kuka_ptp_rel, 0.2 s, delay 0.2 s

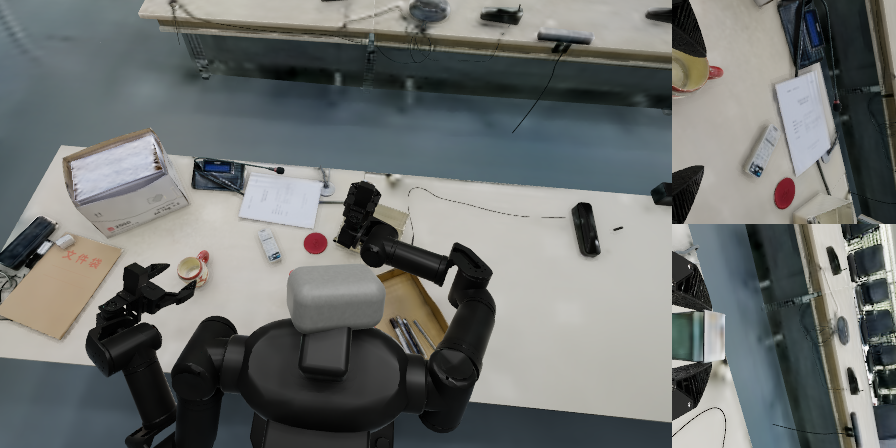R joints 116 -154 -94 -97 -86 -10 -79, 622 -70 247, 89 -18 -42, -25 -96 -11, 46. L joints 33 8 61 -141 0 44 -77, 270 447 238, 76 -30 -58, -39 -92 -4, 92. Camera -86 -15 1304, 47 3 -88, 10 -99 2

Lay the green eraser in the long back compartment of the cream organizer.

R: PTP_REL {A1 2.19, A2 -1.19, A3 1.15, A4 3.48, A5 1.76, A6 -2.14, A7 2.29}
R: GRIP(26.3)
